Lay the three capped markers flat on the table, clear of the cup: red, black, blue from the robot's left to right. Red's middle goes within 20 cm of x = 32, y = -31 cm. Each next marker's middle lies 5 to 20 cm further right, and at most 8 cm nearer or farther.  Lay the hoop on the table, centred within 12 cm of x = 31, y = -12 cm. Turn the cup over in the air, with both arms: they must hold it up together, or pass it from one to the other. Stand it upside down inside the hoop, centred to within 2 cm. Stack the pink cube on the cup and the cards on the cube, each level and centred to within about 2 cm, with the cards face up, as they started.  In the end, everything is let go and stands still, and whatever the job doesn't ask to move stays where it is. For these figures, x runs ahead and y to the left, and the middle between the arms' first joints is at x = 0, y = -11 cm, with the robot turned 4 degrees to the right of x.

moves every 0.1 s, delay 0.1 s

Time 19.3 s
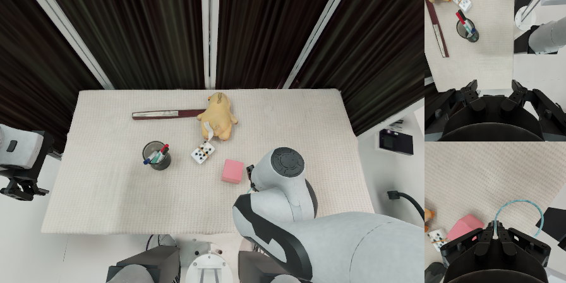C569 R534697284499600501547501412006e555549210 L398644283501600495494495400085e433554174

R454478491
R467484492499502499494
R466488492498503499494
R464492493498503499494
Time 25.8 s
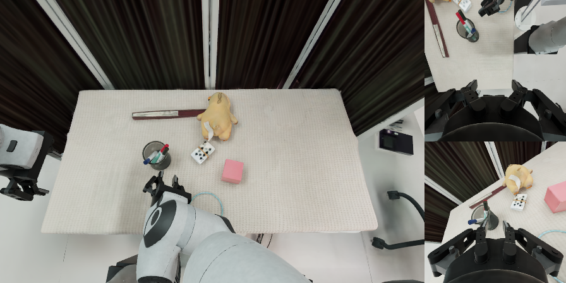C569 R462684292490560580588542480038e533555215 L398644283501600495494495400085e433554174

R492483503513495498500
R497489501508497498500
R501492500505499499500
R503494499503500499500
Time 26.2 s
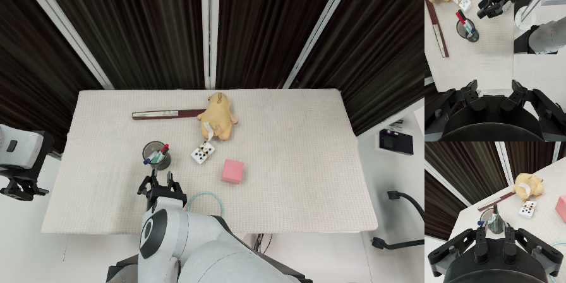C569 R459681293486553584590542489038e532555214 L398644283501600495494495400085e433554174

R504495499
R504495499
R504495499
R504496499
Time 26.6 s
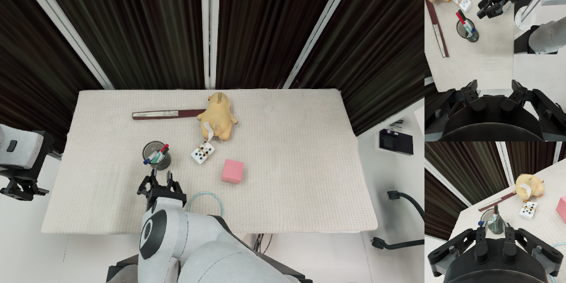C569 R459680293486551585590542489038e532555214 L398644283501600495494495400085e433554174

R504497499
R505497499
R504497500
R503497500
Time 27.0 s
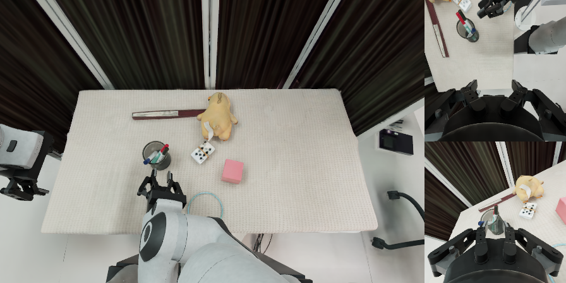C569 R459680292486551585590542489038e532555214 L398644283501600495494495400085e433554174

R502497499
R501497499
R501498499
hold
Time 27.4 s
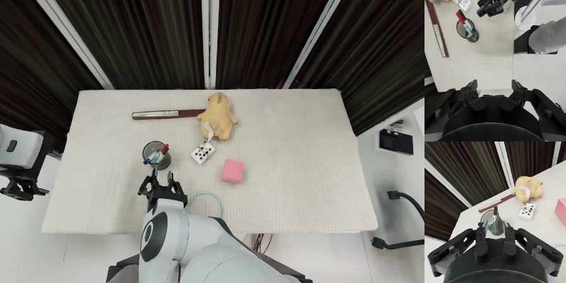C569 R460679293486550585590542489038e533555214 L398644283501600495494495400085e433554174

hold
hold
hold
hold
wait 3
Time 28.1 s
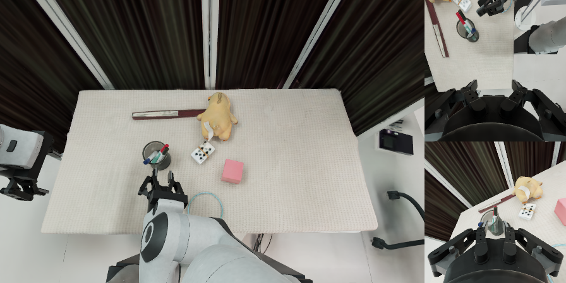C569 R460679292487550585590543489038e533554214 L398644283501600495494495400085e433554174

hold
R499502509499503499500
R499503519498505499500
R497505531498507499500
R495508541497509499500
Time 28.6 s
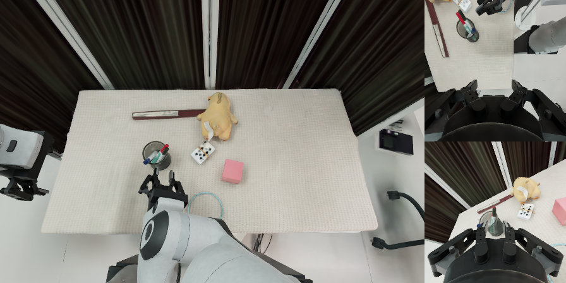C569 R461678295490551585589542485038e533555215 L398644283501600495494495400085e433554174

R494514544497508498500
R493520543497506498500
R492523537497503499500
R492525532
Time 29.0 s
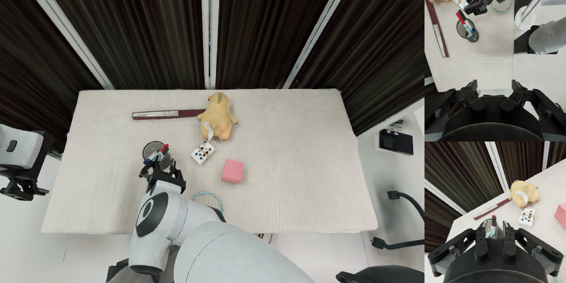C569 R462680306498553585588541477038e530557219 L398644283501600495494495400085e433554174

R492522525
R491518521
R491513516
R491510513
